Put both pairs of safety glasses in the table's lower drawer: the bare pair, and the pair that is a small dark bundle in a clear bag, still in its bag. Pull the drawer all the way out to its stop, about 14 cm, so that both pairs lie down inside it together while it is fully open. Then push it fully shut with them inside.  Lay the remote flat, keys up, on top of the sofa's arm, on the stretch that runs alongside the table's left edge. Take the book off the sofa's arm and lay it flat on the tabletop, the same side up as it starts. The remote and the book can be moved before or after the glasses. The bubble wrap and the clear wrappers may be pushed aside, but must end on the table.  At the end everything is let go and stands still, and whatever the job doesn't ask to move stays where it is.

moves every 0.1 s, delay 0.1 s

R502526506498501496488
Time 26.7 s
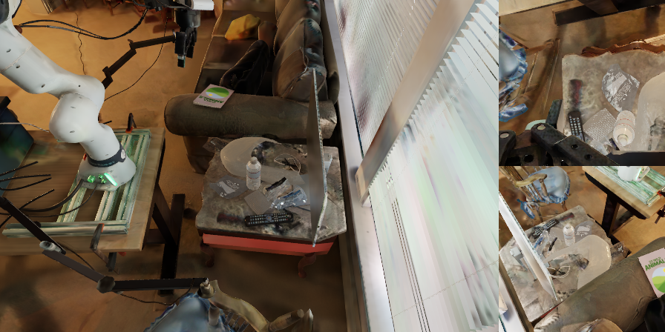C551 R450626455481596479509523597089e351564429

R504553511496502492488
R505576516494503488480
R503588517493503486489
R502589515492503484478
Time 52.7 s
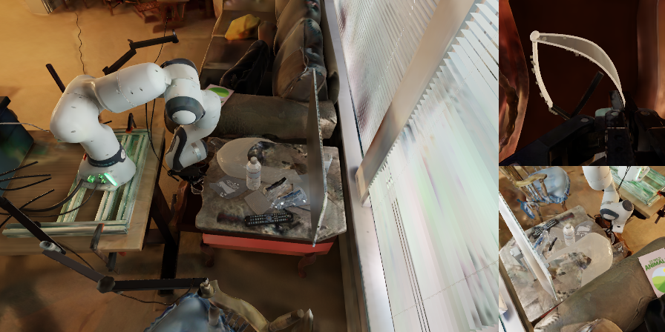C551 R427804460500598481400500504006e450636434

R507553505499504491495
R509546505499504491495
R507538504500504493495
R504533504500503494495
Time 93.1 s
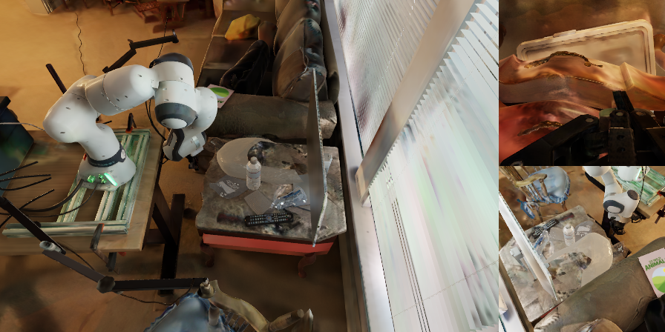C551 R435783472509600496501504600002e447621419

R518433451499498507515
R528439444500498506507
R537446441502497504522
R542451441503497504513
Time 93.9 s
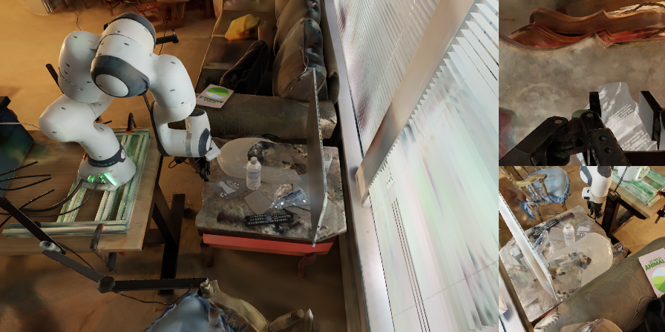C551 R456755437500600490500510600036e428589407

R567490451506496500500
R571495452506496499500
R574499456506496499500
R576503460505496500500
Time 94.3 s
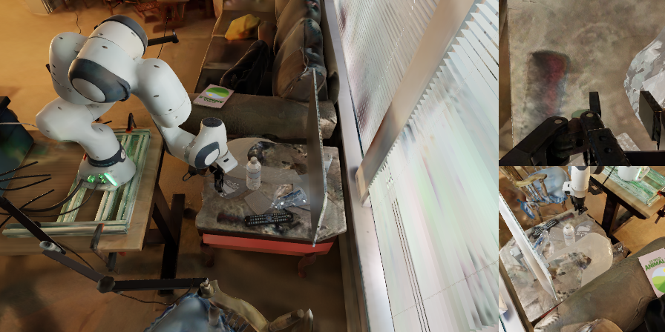C551 R474749418501600492499508600036e423587398

R578506467506496501513
R581507472507496501513
R583508477507495501521
R584509479508495501511e523548475
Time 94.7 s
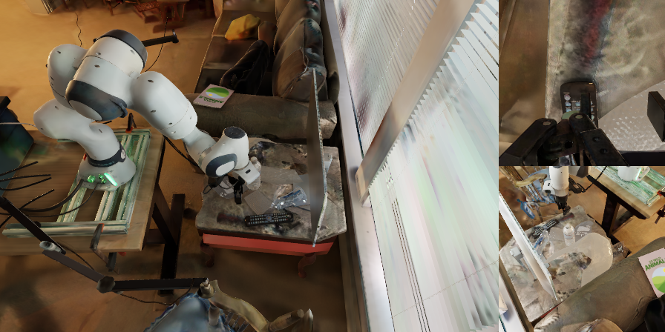C551 R494747405501600492497508600049e424593390

R584509481508495501521e526552480
R585509481508495501512
R563510489507496500511
R542513497507497500500
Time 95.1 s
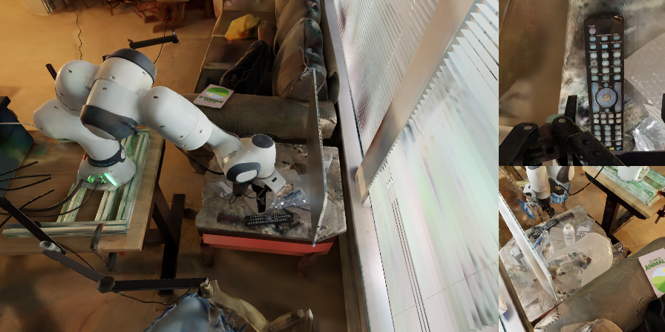C551 R515745397500600495494505600069e428602385

R523514504506498501500
R513513506505498501500
R511509506504498501500
R510507505504498500500
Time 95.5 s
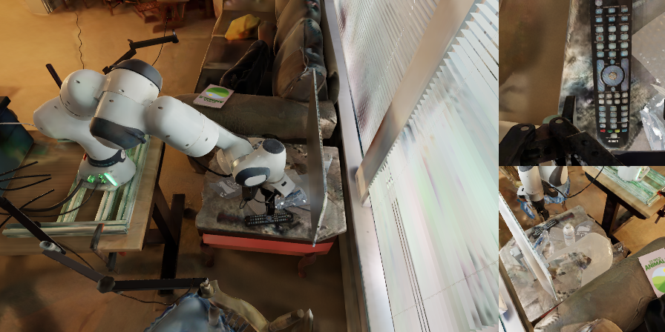C551 R521747396500600497493503600071e430607384

R509506504503499500500
R506505503
R503503501
hold
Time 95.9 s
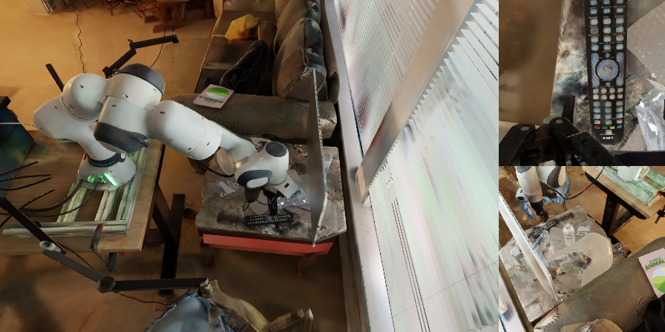C551 R523749397500600500492500600071e431610383

hold
R499498500
R498498500
R498499500
R498499499
R498499499
R498499499
R498499499
R498499499
R498499499
R498499499
R498499499
R498499499
R498499499
R498499499
R500513499
R502528500
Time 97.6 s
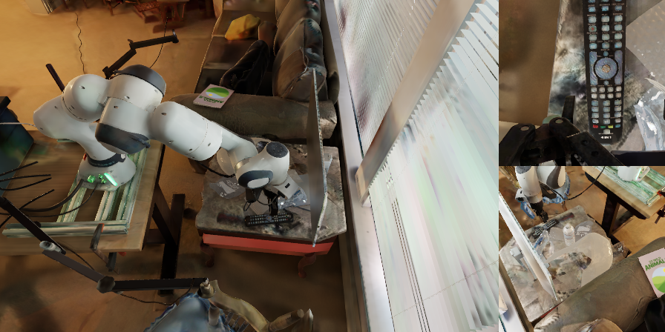C551 R523749398500600501492499600071e432611383

R504540500
R509549503
R514551503
R517551503501501496500
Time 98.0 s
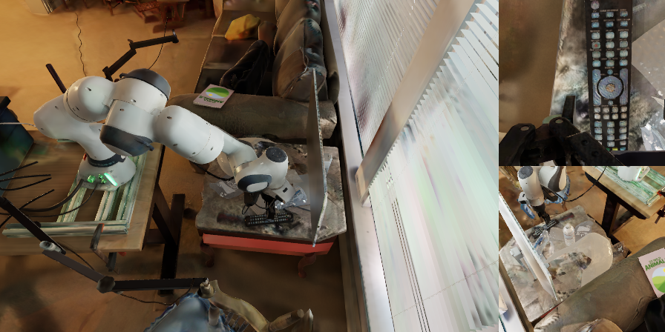C551 R520756397496600500492500600071e434614384

R518548501501501496500
R517545500500500496500
R516540500500500496500
R515536501500500495500
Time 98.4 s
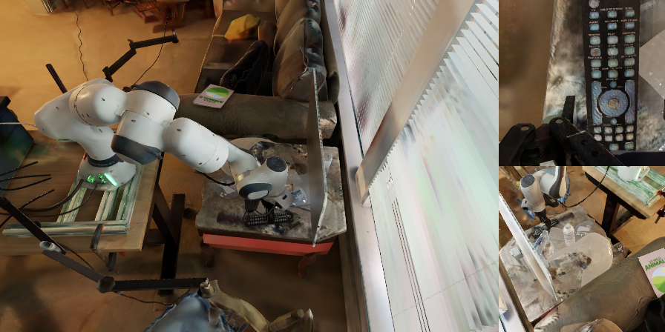C551 R521767397496600501492499600071e437623384

R514529501500500495500
R513524501499500495500
R512519501499500496500
R512515501499500496500
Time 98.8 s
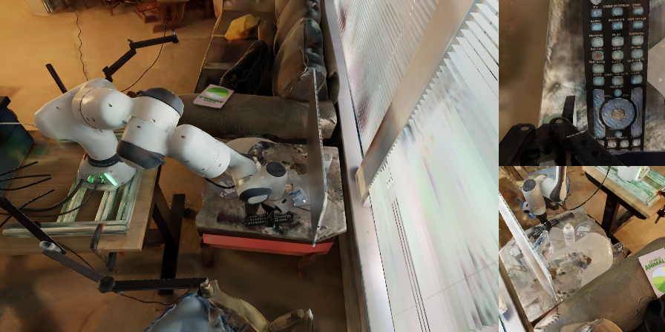C551 R521772397496600501492499600071e439627384

R511509501500500496460
R511504501500500496460
R510503501500500496460
R510501501500500496460
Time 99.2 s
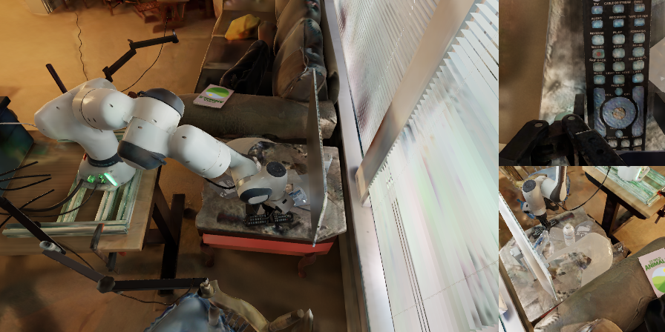C551 R522773397496600501492499600052e439628384

R509500502500500496460
R509499502500500496460
R509498502500500496460
R508497502500500496490
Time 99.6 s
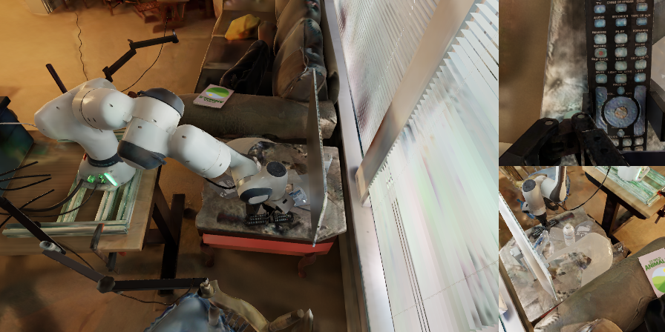C551 R522773397497600501492499600046e439627384

R506482502500500497490
R503466501500500497490
R500446502
R495431503
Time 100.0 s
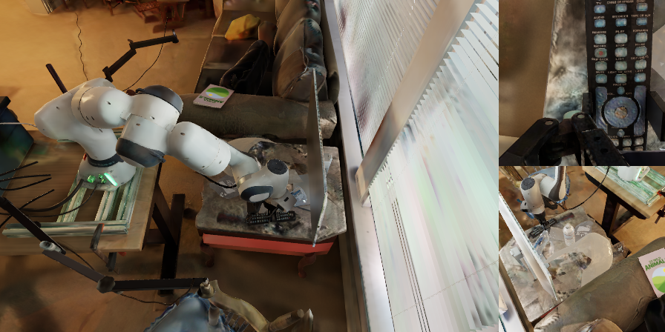C551 R524768397499600500492500600046e438624385

R490422503
R487419504e470436504
R485418504e468437508
R485419505
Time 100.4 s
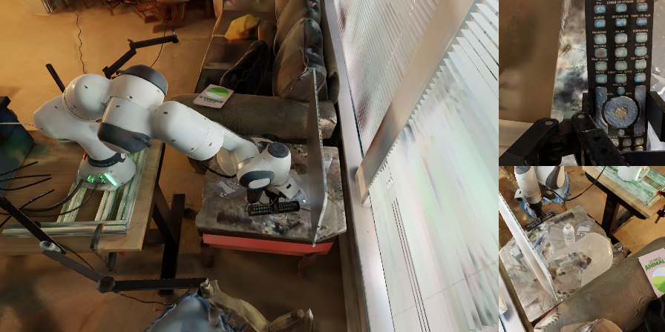C551 R525746397500600500493500600046e432609384

R486443504
R489467502
R491488501
R495499502502498500490
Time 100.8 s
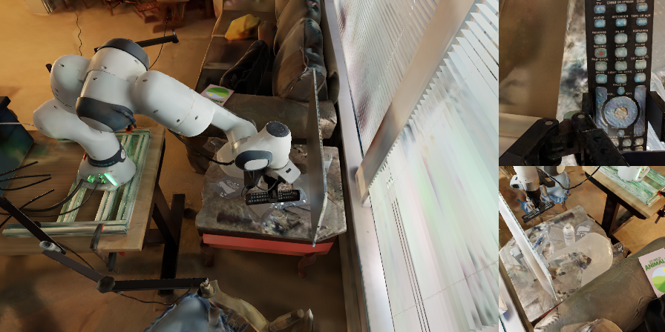C551 R523729397500600498494501600046e425596387

R498502502503498500490
R501500502503498499490
R503499502503499499490
R504499502
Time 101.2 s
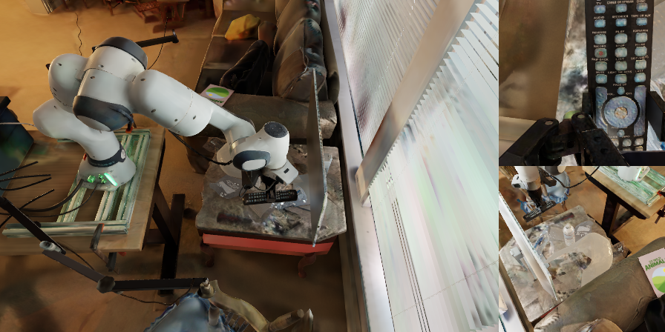C551 R520729397499600499492501600046e424596387

R504501502
R503502502
R503503502
R503502501
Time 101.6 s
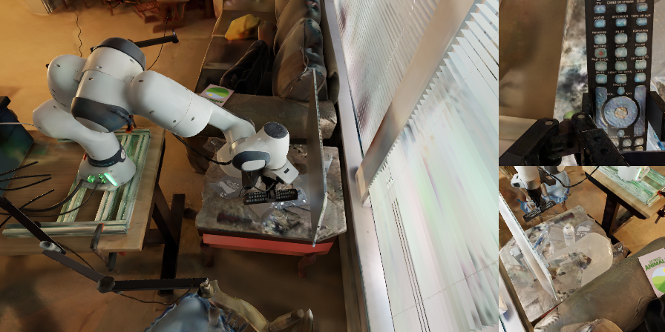C551 R520729398499600501492499600046e424596386

R503501500
R504500499
R504499499
R504500499
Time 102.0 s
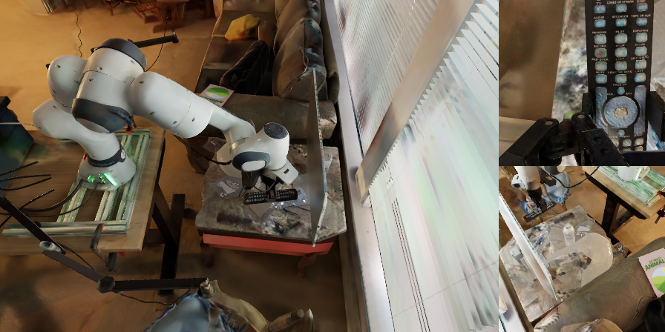C551 R520729398499600501492499600046e424596386

R503500500
hold
hold
hold
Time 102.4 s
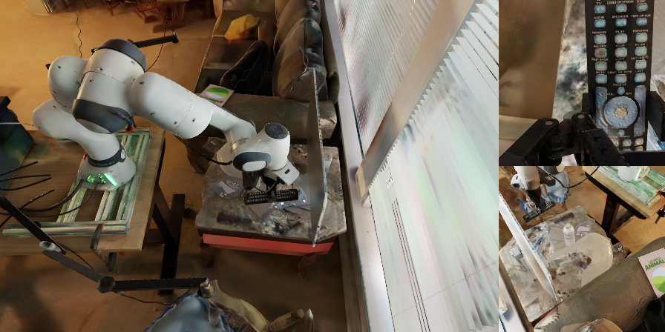C551 R521729398499600501492499600046e424596386

hold
R499480515
R499459530499501500490
R497444544
R491435549497503501490
R484443555496504502490
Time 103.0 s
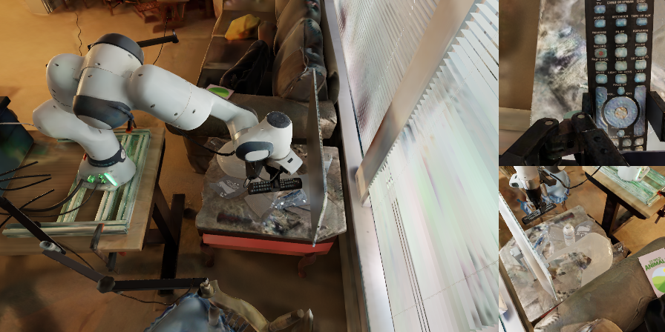C551 R525720408502600505491495600046e423593389

R479455560495505503490
R478475568494506504490
R478489575494506504490
R480498579495506504490
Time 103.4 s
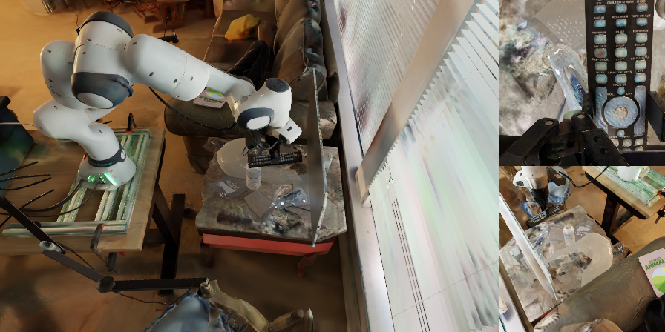C551 R524708430502600505493495600046e421586397

R482502581495507503490
R485503579495507502490e512498542
R488504579495507502490e514503542
R492506578495507502490
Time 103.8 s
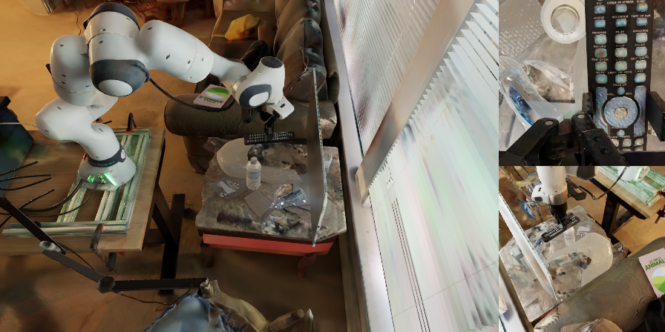C551 R520708455501600505496495600046e424586406

R496505579496507501490
R499507579496507501490
R501508578495507501490
R502510578495506501490
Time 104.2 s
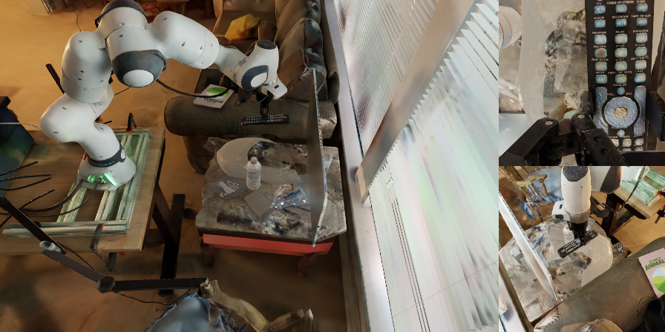C551 R516709486500600505500495600046e430589420

R504510578494506501490
R506511579494506500490
R507511579494506500490
R508513579494507499490
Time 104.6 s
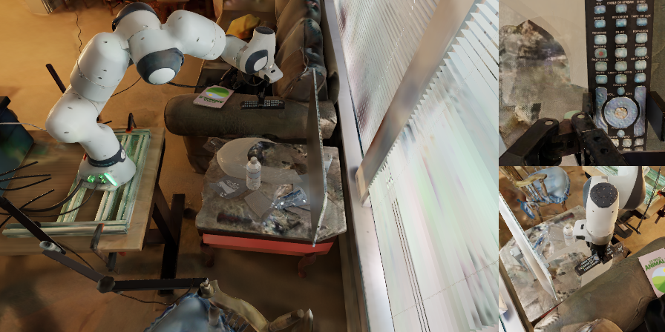C551 R514710514499600506504494600046e435597433

R509514578494507499490e510549567
R511523568494506499490e507554565
R512530559494505499490
R512542546495505499490
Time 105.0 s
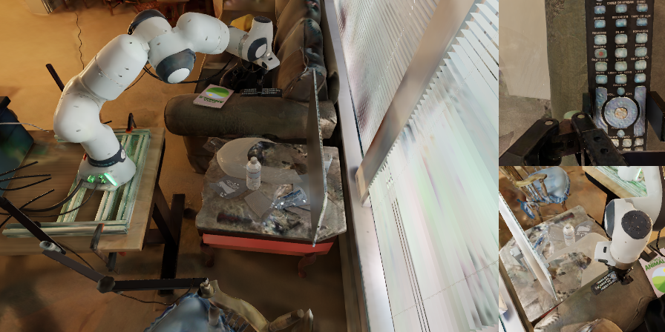C551 R513713539499600505506495600046e438609449

R513551534495505500490
R514551517495505499490
R513547505495504499490
R512536497495503498490
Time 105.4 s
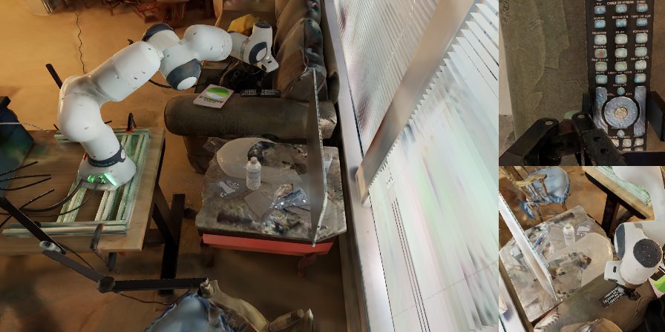C551 R513727551498600504508496600046e439623461

R511526494495503498490
R510515494495502497490
R509509495495501497490
R507505495495501496490
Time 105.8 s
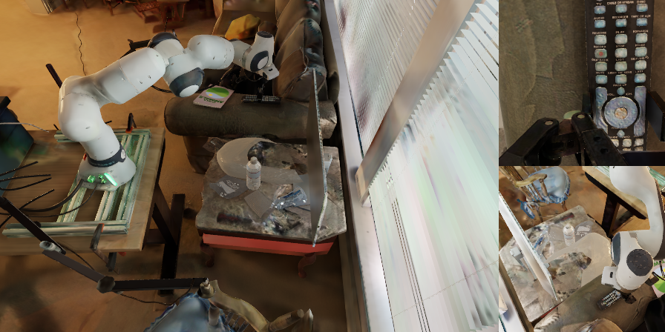C551 R514735551496600505510496599046e439631463

R506504495495500496490
R506503494495500496521
R506503494495500497521
R506503494495500497520
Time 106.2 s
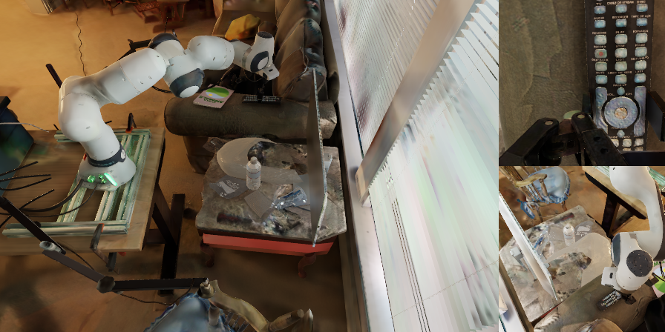C551 R515735552497600505510496599050e439632464

R505503493495500497513
R503504494495500498500
R501503495496501499500
R500502497497502499500
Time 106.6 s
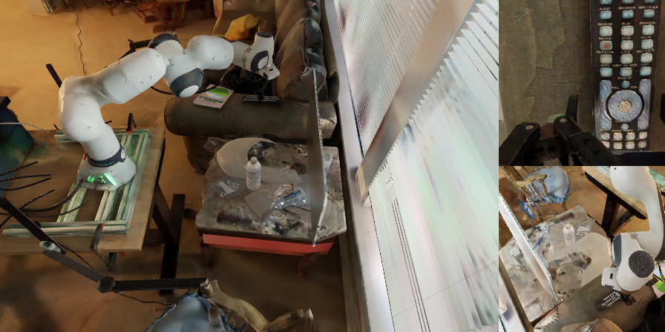C551 R516736551499600502509498600066e439632464

R500500498
hold
hold
hold
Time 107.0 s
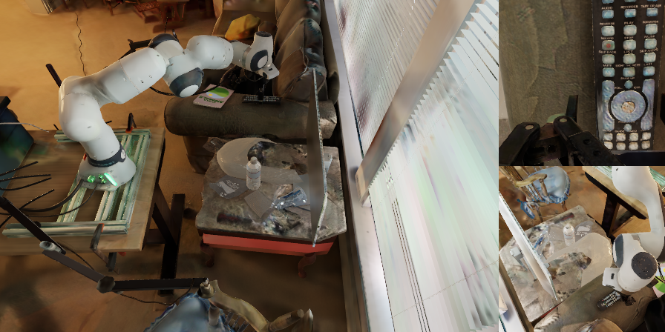C551 R516736550500600500510500599066e439633465

hold
R499481499
R499463499
R496449494
R492441489
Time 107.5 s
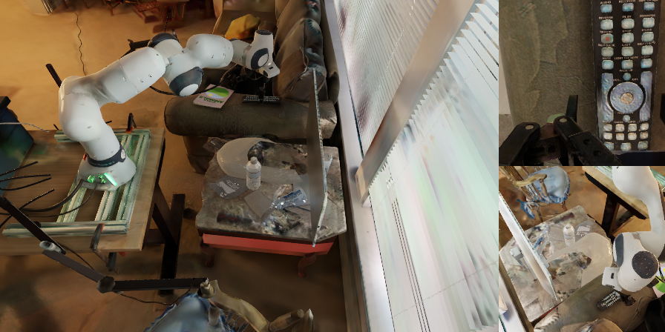C551 R517732550501600500511500599066e438630465

R480451469501499502488
R469466449501499503488
R459480431501499504480
R454487423502499503489
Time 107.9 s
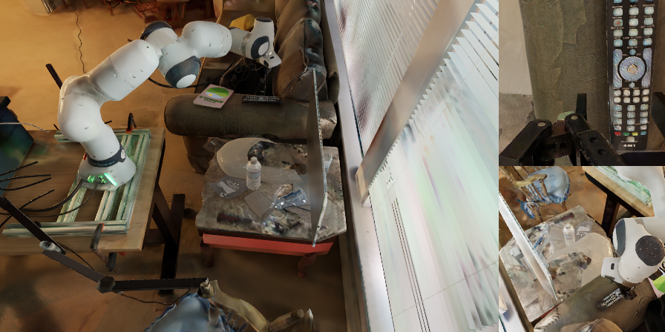C551 R517719544502600499511501599053e438618458

R449490419502500502479e475418440
R444489419502500501489e467420445
R451490441502499501490
R461490462
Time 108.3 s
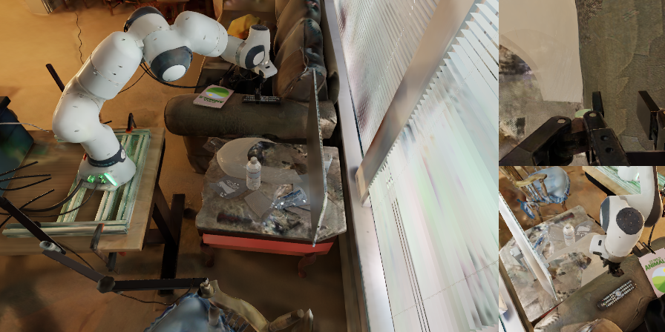C551 R510717523500600499512501599032e436602444

R471492483
R478493496503498501500
R483495501504498501500
R486497499503498501500
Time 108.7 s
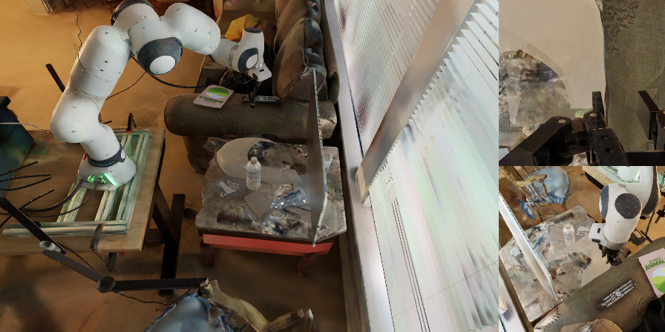C551 R505715516501600499512501599032e432594439

R489500497
R492502497
R495503499
R498502501
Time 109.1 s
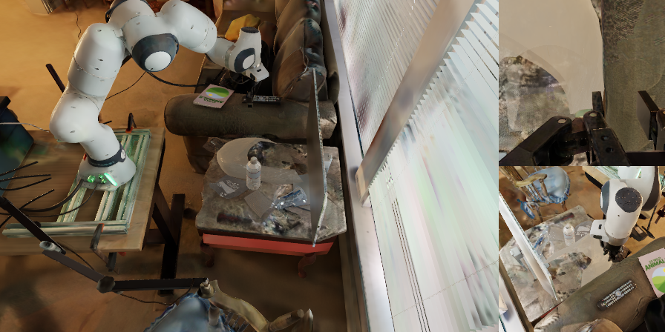C551 R502715515500600501511499599032e430591438

R500501502
R502500503
R502500502
R502501502
R503501501
R503501501
R503501501
R503501501
R502501501
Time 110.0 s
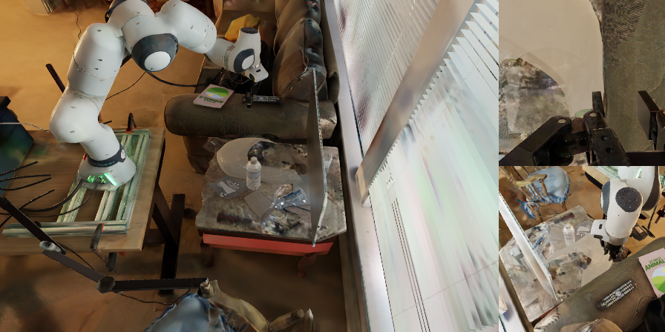C551 R501715515500600501510499599032e430591438

R502501501
R501502501
R500502501
R500502501
hold
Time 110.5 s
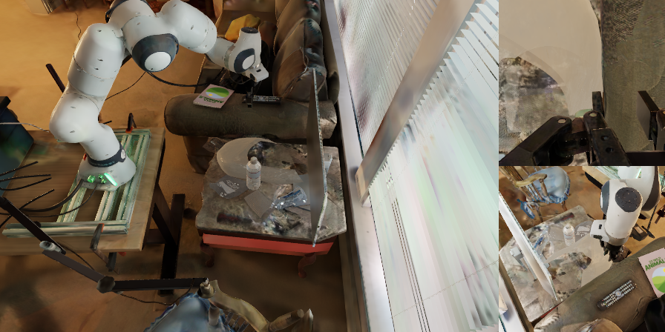C551 R502715516500600501510499599032e430591438

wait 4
R498501499e500500501
R495504498499499502500e500500502
R490508495499498505500e500501502
R483514492499497508500e501502503
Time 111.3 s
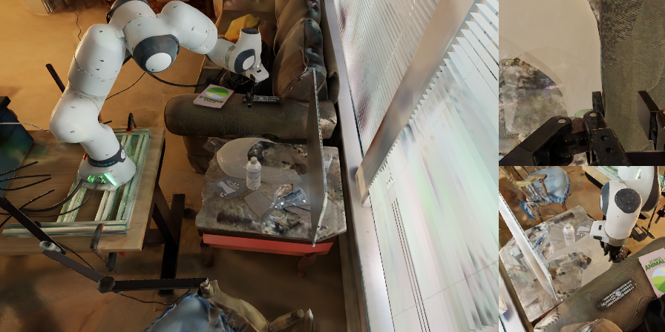C551 R501715516499600501510499600032e431592438

R477519489499496511500e501503504
R471523486499495513500e502503505
R464526485500494516500e502504506
R458527484501493518500e501504507
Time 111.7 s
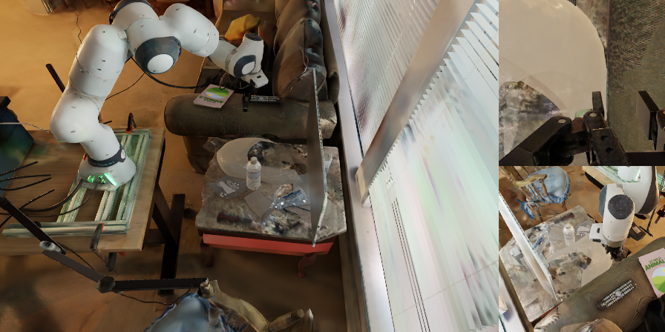C551 R495721514487599501506499600032e432594439

R453528483502493520500e501504508
R449527483504493521500e501504508
R446525484506493522500e501504508
R443523485509493522500e501504509
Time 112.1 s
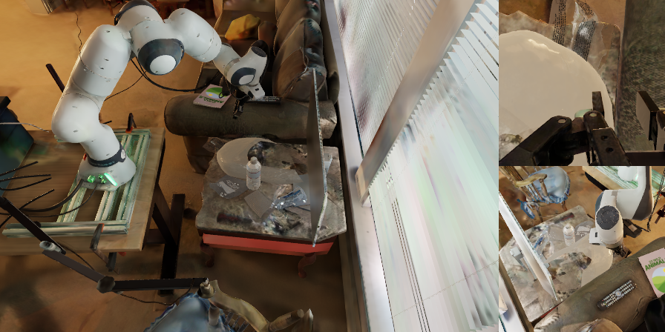C551 R481729511466594504499496600032e433596441

R442520488511493523500e501505509
R442517490514494522500e501505510
R444513494516496521500e501506510
R447510497519497520500e501506510
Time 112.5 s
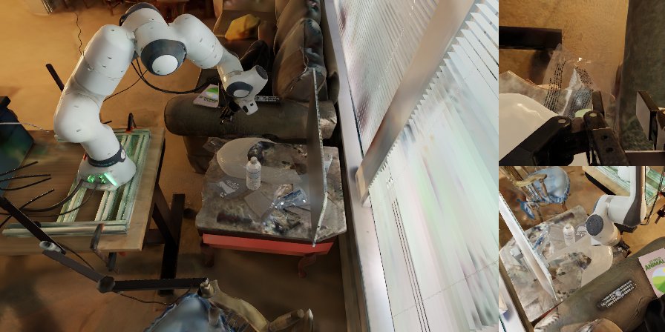C551 R464735509444582513494481598032e434599444

R452506500521499518500e501506510
R457503503523501516500e501506511
R464501506525504513500e500506511
R470499508526506510500e500506511
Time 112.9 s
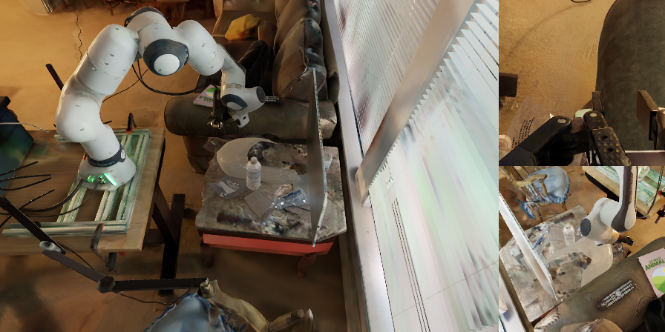C551 R451737512430566527498460592032e435601446

R478498510526508507500e500506511
R485498510526510504500e500506511
R493497510526511501500e499506511
R499498509525513497500e499506510
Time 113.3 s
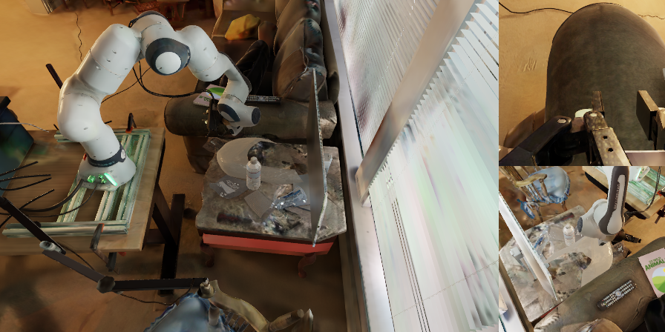C551 R444736517427547550510435575032e436604449

R506499508523514494500e499505510
R511499506521515492500e498504509
R515500504519516490500e498504509
R518500501517516488500e498503509
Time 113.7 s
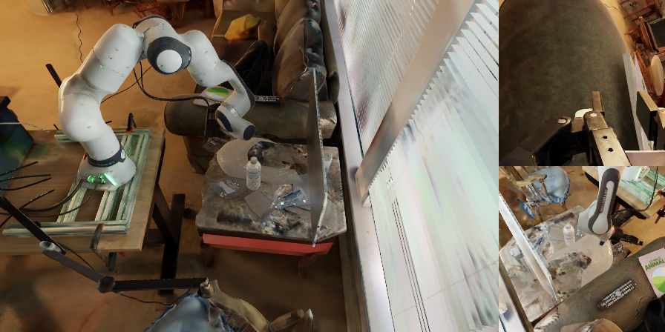C551 R448734524440531574515414549032e436607453

R520501498515515487500e498503508
R521502496512514487500e498503508
R520503494510514488500e498502507
R518503492508513488500e498502506
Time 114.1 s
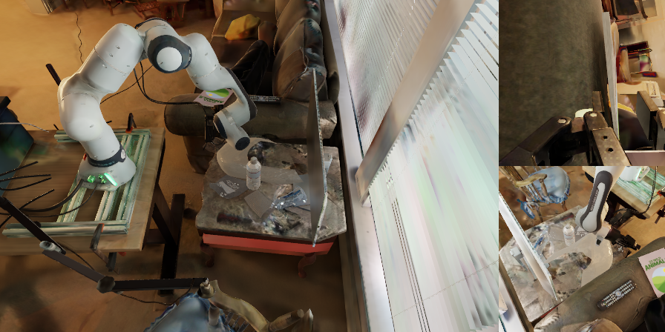C551 R456733527457523587507405529032e436609455

R515504490506511490500e498501506
R512504489504509492500e498501505
R508505489502507494500e498500504
R502505490500505497500e498499503
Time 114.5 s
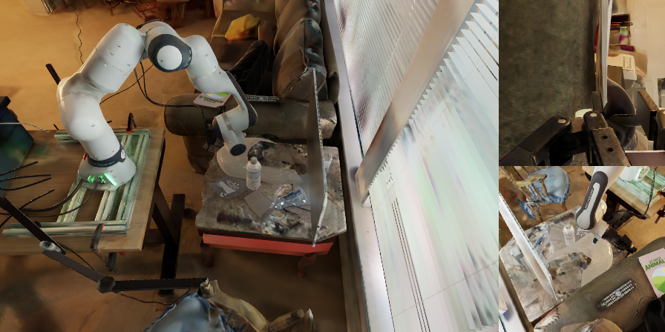C551 R463732527469519593497402520032e436610457

R497505490499503499500e498498502
R494505490498502501500
R493506490498502502500
R492506490497501503500
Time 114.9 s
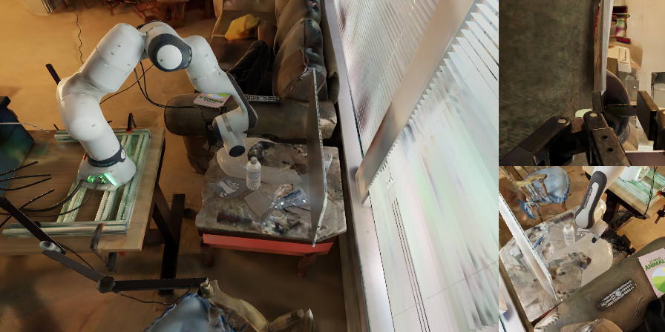C551 R465732527473519594494402518032e436610457

R492506490497501503500
R493505491498501503500
R496502494
R498500498
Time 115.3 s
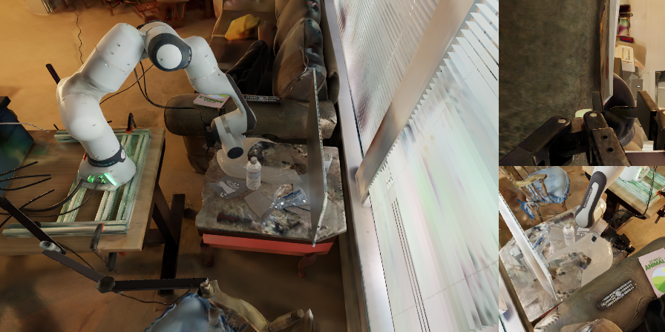C551 R464734525473520594495402519032e436610458

hold
R501498501
R501498501
R501498501
R501498501
R501498501
R501498501
R501498501
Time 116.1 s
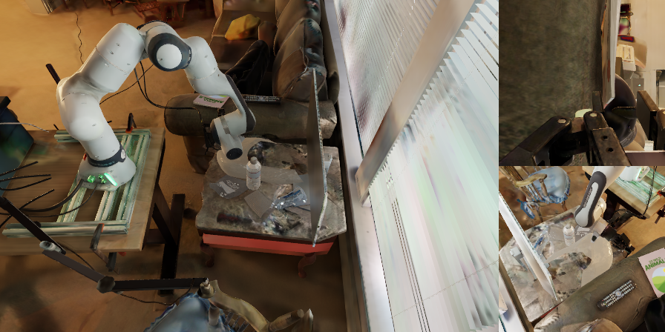C551 R463734524473520594496402520032e436610457

hold
hold
hold
hold
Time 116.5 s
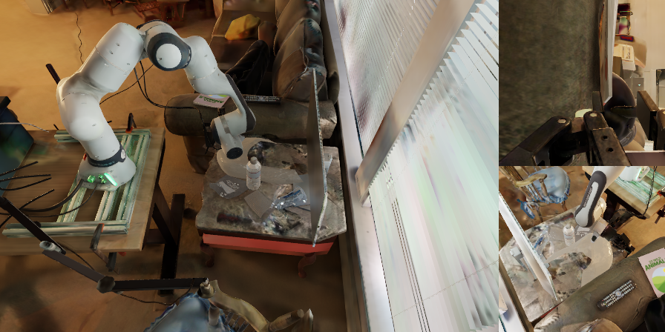C551 R463734525473520594497402520032e435610458

hold
R497504514
R495507529
R492510538
R490514542
R492517538498500499494
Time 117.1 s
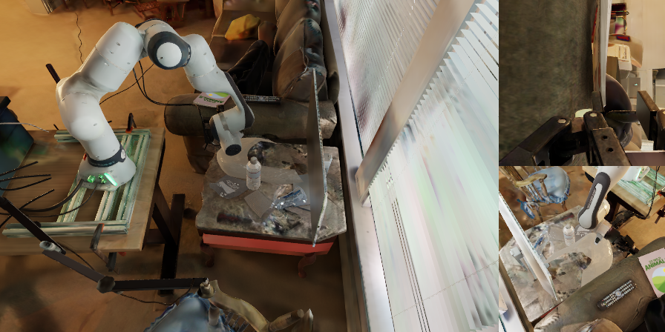C551 R461733531473518595497402518032e434610460

R495519533497500499494
R499518524498500499494
R501517518
R504515513
